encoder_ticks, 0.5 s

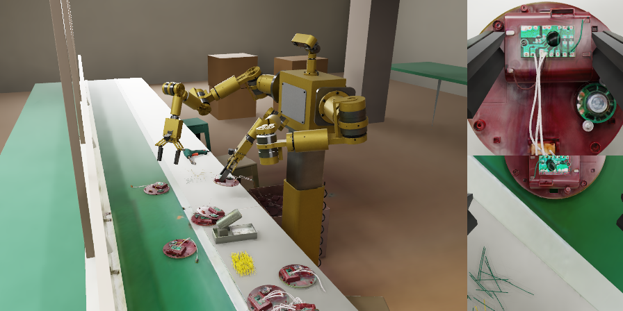R joints -33 62 68 -76 45 104 -11, 592 -240 114, 26 24 -94, 67 -74 0, 89. L joints 10 106 10 -93 -47 95 -103, 374 -35 91, 55 -17 -82, -36 -93 -4, 57. Camera 946 1673 856, -33 -88 -34, -94 35 0
1674,2750,2819,1178,2559,3226,1921,89,2162,3248,2159,994,1509,3131,872,57

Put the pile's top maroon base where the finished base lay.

1675,2750,2819,1181,2559,3226,1921,91,2139,3261,2158,1174,1379,2823,1346,16
